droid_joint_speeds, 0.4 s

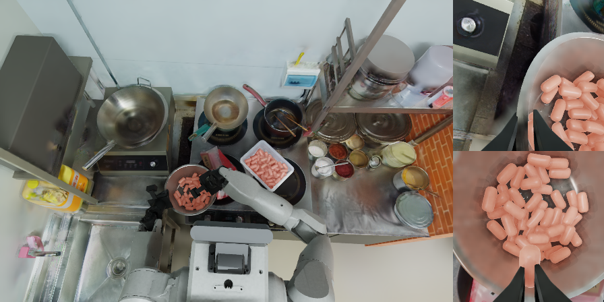R joints -34 -22 61 105 38 -23 83, 427 118 152, -1 34 -94, 76 62 22, 8. L joints -34 16 8 -122 45 34 -13, 404 312 96, 80 -7 -60, 18 -92 34, 13. Camera 76 18 1408, 40 1 -92, 6 -100 2

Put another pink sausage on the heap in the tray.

[0.03, -0.20, -0.13, 0.03, -0.05, -0.04, 0.01, 0.93, 0.00, 0.00, 0.00, 0.00, 0.00, 0.00, 0.00, 0.91]
